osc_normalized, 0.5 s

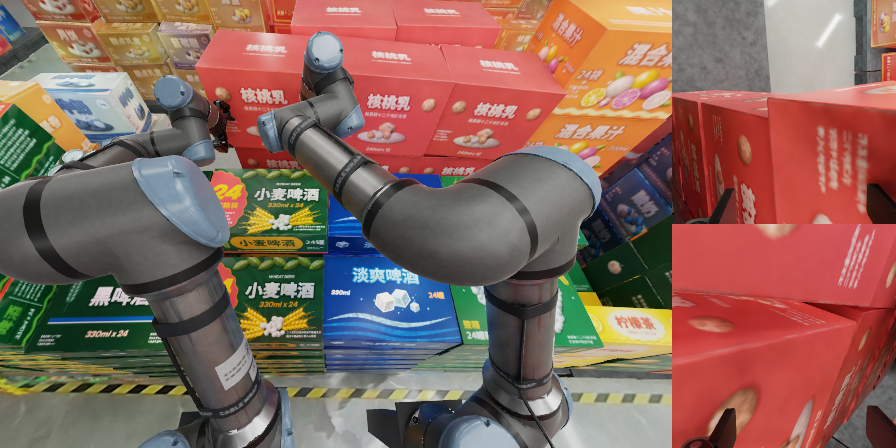R 838 33 1184, 58 15 -80, -78 -20 -60, 88. L 857 305 1093, 60 -7 -80, 79 -10 60, 87. Camera 90 -10 1671, 56 -4 -83, -4 -100 2

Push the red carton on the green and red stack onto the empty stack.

[-0.351, -0.040, 0.092, 0.000, 0.000, 0.000, -1.00, -0.346, 0.076, 0.099, 0.000, 0.000, 0.000, -1.00]
